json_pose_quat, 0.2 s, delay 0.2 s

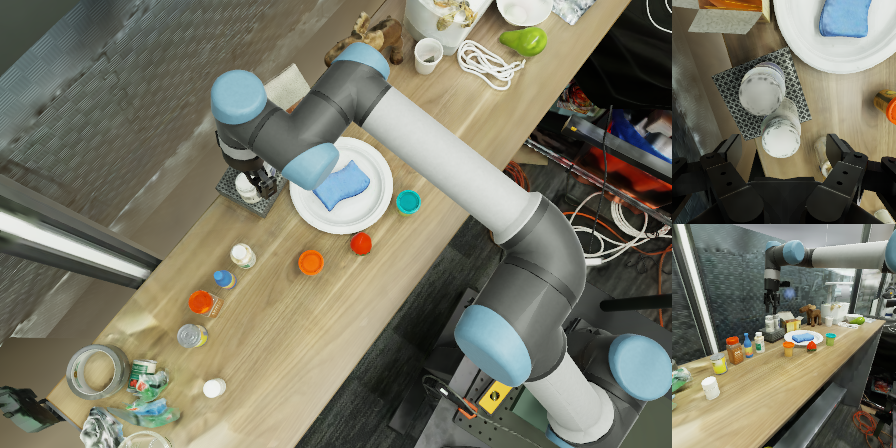R 789 179 166, 2 14 -99, -98 19 0, 76. Camera 474 315 1146, 13 -17 -98, -79 -62 0
{"arm": {"position": [0.789, 0.179, 0.166], "rotation": [0.052, -0.636, 0.769, 0.046], "gripper": 0.076}}

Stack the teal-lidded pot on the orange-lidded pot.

{"arm": {"position": [0.739, 0.113, 0.162], "rotation": [0.037, -0.601, 0.798, 0.031]}}
